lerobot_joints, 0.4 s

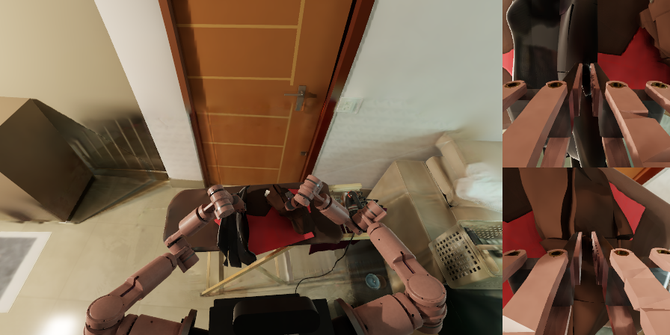R joints -26 82 56 -86 26 114 27, 500 -180 127, 46 -7 -89, 34 -91 25, 10. L joints -145 -108 126 -85 -22 110 -68, 472 65 147, 26 -24 -94, -4 -97 24, 8. Camera -58 46 1129, 62 -4 -78, -7 -100 -1
{"right_j1.pos": -25.6, "right_j2.pos": 81.8, "right_j3.pos": 55.6, "right_j4.pos": -86.3, "right_j5.pos": 25.7, "right_j6.pos": 113.9, "right_j7.pos": 27.2, "right_grip.pos": 12, "left_j1.pos": -144.9, "left_j2.pos": -108.5, "left_j3.pos": 125.7, "left_j4.pos": -85.3, "left_j5.pos": -21.6, "left_j6.pos": 109.6, "left_j7.pos": -67.8, "left_grip.pos": 10}

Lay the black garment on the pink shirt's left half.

{"right_j1.pos": -29.1, "right_j2.pos": 81.9, "right_j3.pos": 53.9, "right_j4.pos": -86.5, "right_j5.pos": 23.7, "right_j6.pos": 110.4, "right_j7.pos": 28.3, "right_grip.pos": 0, "left_j1.pos": -142.5, "left_j2.pos": -114.1, "left_j3.pos": 130.5, "left_j4.pos": -72.0, "left_j5.pos": -17.2, "left_j6.pos": 97.3, "left_j7.pos": -68.9, "left_grip.pos": 0}
